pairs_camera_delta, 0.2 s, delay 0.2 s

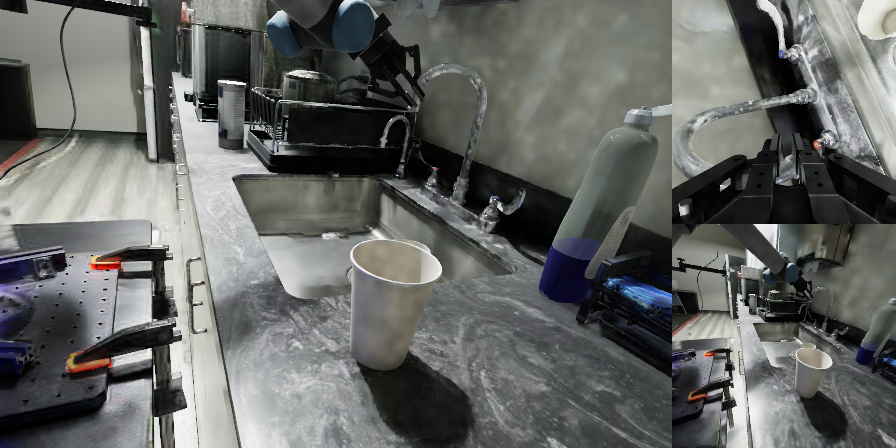R 162 -264 803, 66 73 21, -74 57 35, 12. Camera 274, 12 -91 -39

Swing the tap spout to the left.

position x=+0 y=+3 z=+1 rotation rx=-0.1 ry=-0.2 rz=+0.2 grip=-1
